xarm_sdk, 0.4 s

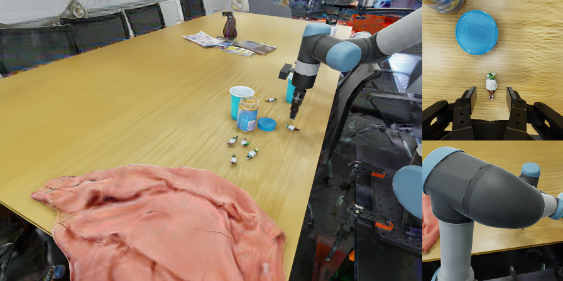R 476 -159 78, 0 0 -100, 20 -98 0, 42. Camera 253 687 536, 46 -66 -60, -80 -60 4
arm.set_servo_cartesian([476.4, -159.0, 77.7, -180.0, -0.1, 11.6])
arm.set_gripper_position(419)

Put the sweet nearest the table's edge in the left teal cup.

arm.set_servo_cartesian([472.8, -160.3, 65.9, -180.0, -0.1, 12.5])
arm.set_gripper_position(417)
